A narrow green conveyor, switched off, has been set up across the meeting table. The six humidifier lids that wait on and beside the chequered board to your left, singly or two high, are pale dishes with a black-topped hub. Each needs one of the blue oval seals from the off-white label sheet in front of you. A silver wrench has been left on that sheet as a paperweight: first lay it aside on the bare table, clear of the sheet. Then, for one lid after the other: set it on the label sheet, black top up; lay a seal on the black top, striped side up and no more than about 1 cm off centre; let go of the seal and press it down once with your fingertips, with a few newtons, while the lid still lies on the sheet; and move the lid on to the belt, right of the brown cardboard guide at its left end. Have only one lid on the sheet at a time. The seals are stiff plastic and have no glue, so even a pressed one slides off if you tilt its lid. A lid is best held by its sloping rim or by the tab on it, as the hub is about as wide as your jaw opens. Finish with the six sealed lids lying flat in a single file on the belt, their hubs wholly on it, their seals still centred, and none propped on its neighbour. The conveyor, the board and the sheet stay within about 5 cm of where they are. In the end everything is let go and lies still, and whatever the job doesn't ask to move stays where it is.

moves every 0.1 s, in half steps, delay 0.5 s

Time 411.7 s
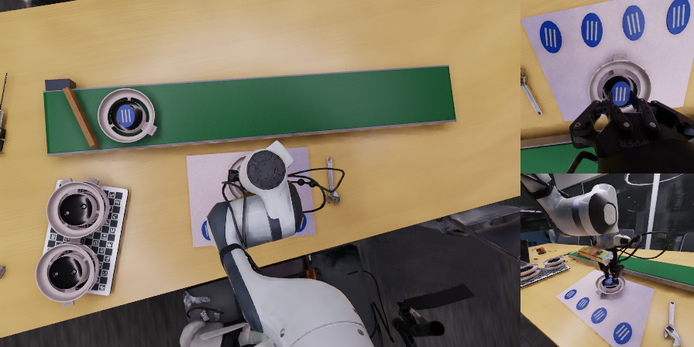C584 R513713260500600500400500506044e540577169

R501500498498500499526
R501500498498500499526
R501500498498500499520
R501500498498500499511
hold
hold
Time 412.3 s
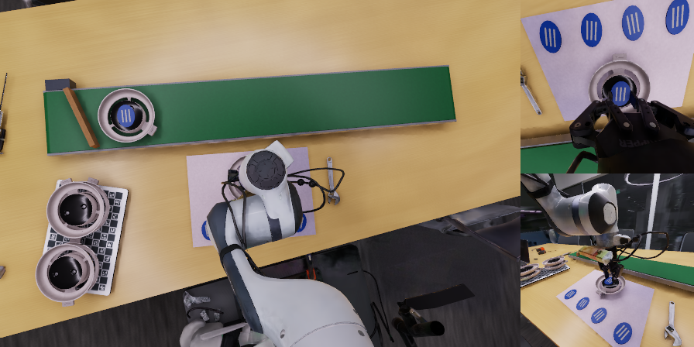C584 R513713260500600500400500506047e540577169

hold
hold
hold
hold
hold
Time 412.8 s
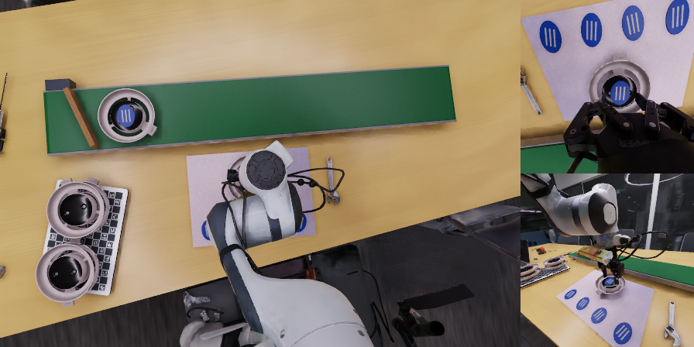C584 R513713260500600500400500506070e540577169

R498490506503500500460
R495484509504500501460
R496484507504500501460
R497488503503500503460
R501496498502500501460
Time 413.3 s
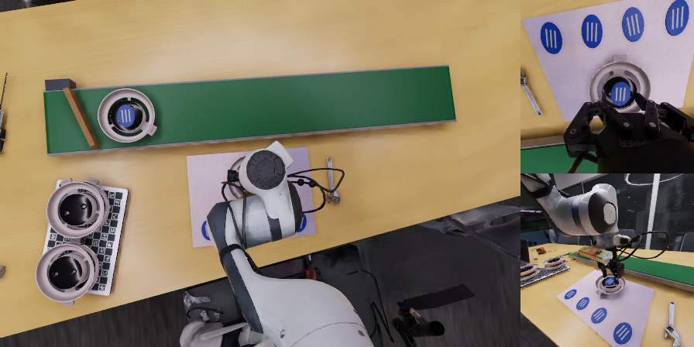C584 R513713260500600499400500506070e540577168

R502504494500500500460
R504512493498500499470
R506516489497500497479
R508520491497500497488
R508524491
